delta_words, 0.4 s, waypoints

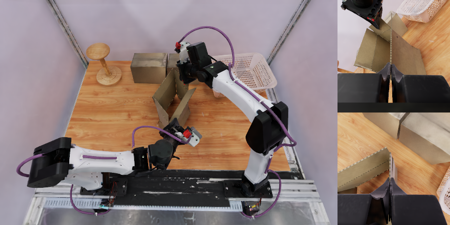R 48 633 561, -45 62 64, 83 2 55, 2. L 18 631 332, 43 6 90, 66 65 -36, 2. Camera 859, -1 86 51, 100 2 0

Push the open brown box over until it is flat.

R right 28 up 6 away 15 tipaway 4 cw 26 tipleft 1 close 2 L left 3 up 6 away 4 tipnear 5 tipright 10 close 2
